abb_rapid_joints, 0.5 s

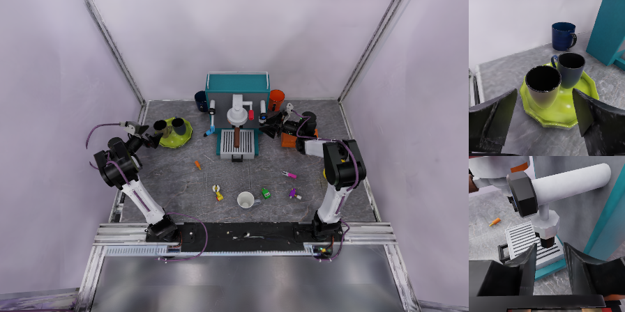R joints 8 109 56 51 -58 -1, 438 -93 166, 40 92 -1, 92 -40 -3, 41. L joints 34 120 51 72 64 -1, 455 427 111, 87 -50 3, -50 -87 -1, 83. Camera -171 29 951, 50 1 -87, 0 -100 -1
T_ROB_R: MoveAbsJ [7.7,109.2,56.3,50.5,-58.1,-0.7], vmax, fine, tool0;
T_ROB_R: g_MoveTo 41.0;
T_ROB_L: MoveAbsJ [34.1,120.2,51.2,72.2,63.9,-1.4], vmax, fine, tool0;
T_ROB_L: g_MoveTo 82.9;

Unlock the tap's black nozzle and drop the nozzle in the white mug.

T_ROB_R: MoveAbsJ [8.2,109.6,56.9,52.4,-57.9,-0.2], vmax, fine, tool0;
T_ROB_R: g_MoveTo 40.5;
T_ROB_L: g_MoveTo 83.6;
